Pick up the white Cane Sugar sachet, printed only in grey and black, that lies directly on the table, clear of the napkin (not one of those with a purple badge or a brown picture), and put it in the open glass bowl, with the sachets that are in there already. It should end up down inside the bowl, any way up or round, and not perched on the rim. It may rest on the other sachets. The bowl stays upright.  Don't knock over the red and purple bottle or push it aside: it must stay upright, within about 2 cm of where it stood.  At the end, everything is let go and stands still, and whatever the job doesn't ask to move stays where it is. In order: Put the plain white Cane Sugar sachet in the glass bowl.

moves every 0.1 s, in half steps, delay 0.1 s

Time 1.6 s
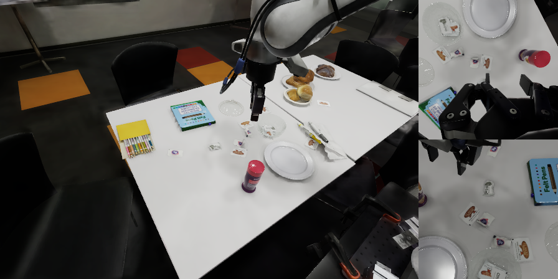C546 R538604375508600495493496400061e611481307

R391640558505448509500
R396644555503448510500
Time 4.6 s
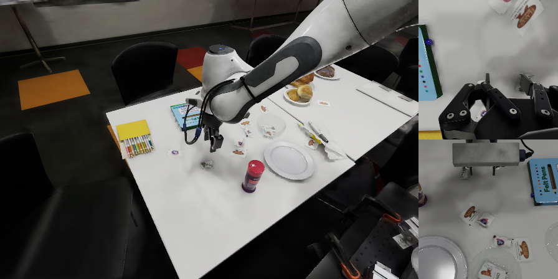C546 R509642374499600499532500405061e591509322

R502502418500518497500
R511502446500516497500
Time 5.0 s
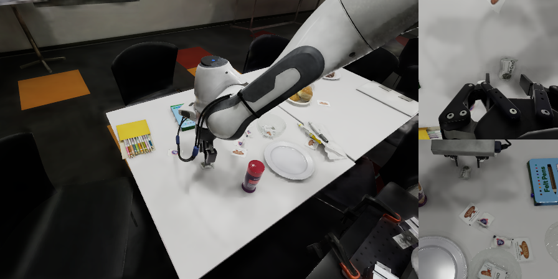C546 R506644364499600499528499404061e589508319

R521490491503508498500
R521486494502508496500
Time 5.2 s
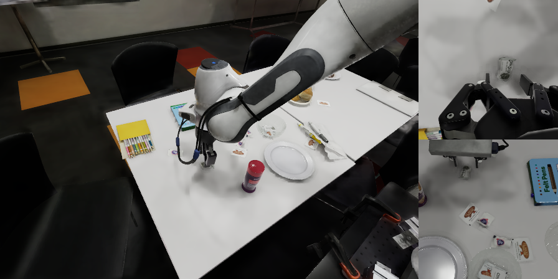C546 R506645364499600499527499404061e589508319

R521486494502506496500
R520486493502506496500
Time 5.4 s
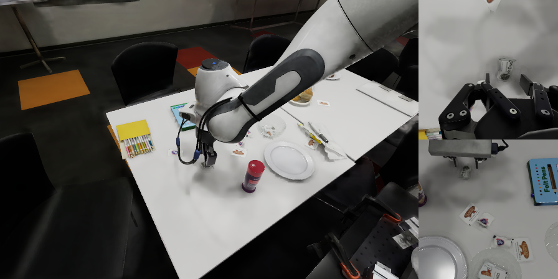C546 R506645364499600499527499404061e589508319

R520486493502506496500
R517486492
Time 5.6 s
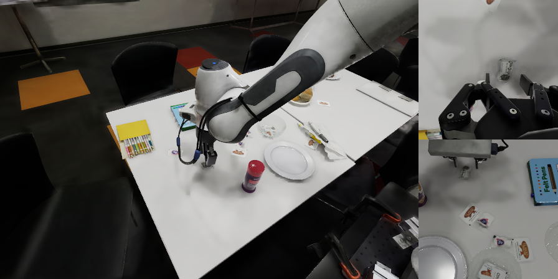C546 R507644364500600500526500403061e589507318

R512488493
R508492494
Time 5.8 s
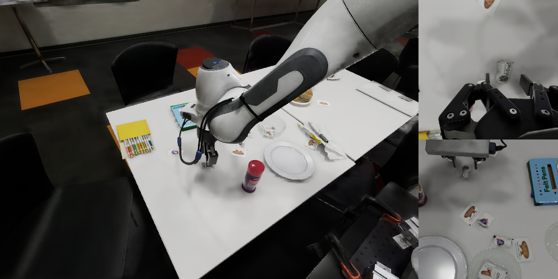C546 R508643363501600501525500403061e589506317

R505498496
hold
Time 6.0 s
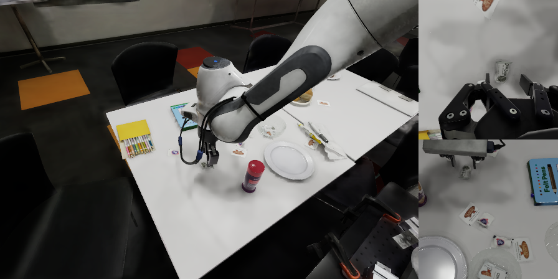C546 R509642363501600500524500403061e589505316

R498504501
R496504501
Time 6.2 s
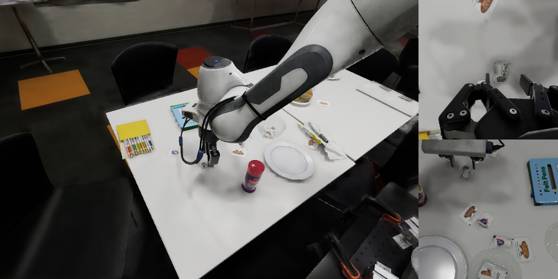C546 R509642363501600500524500403061e589505316

R496504501
R496502501
R496502501
R496502501
R496502501
R496502501
R490518500
R486530498
R482540496498498501500
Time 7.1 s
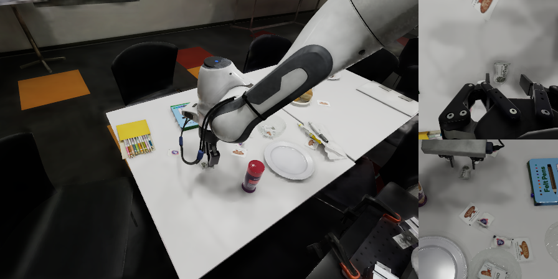C546 R509643363501600500524500403061e589505316

R482538499
R482536503500498503494
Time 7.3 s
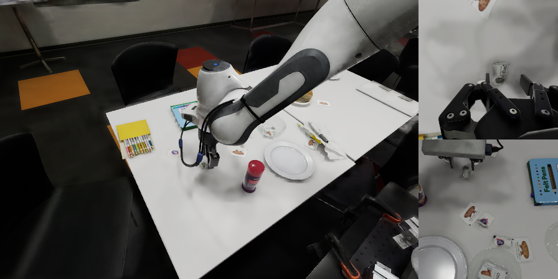C546 R509646362502600499524499403061e588507317

R484532505501498504494
R485530507
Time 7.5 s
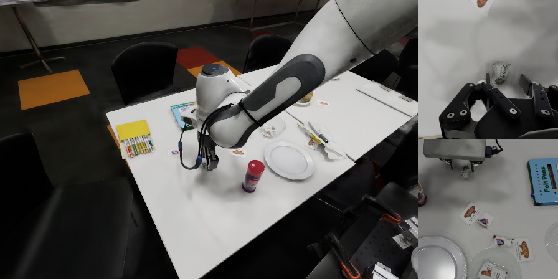C546 R508648362501600499524499403055e587508317

R488528507
R489526506
